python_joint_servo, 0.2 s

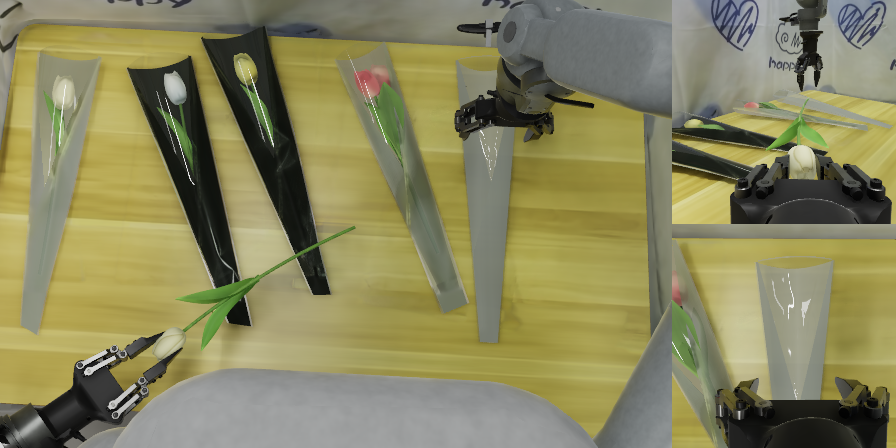R joints 47 65 -128 83 164 -32 21, 500 -241 80, 1 0 -100, 2 -100 0, 89. L joints 124 -59 -45 -108 -20 -31 42, 179 194 120, 64 -73 -24, -75 -66 0, 29. Camera 107 -29 1122, 24 1 -97, 5 -100 0
right.servo_j([0.818, 1.133, -2.229, 1.447, 2.857, -0.553, 0.367])
right.gripper.move(0.089)
left.servo_j([2.159, -1.027, -0.790, -1.892, -0.342, -0.541, 0.731])
left.gripper.move(0.029)

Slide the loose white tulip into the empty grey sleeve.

right.servo_j([0.756, 1.138, -2.228, 1.417, 2.835, -0.525, 0.344])
left.gripper.move(0.026)
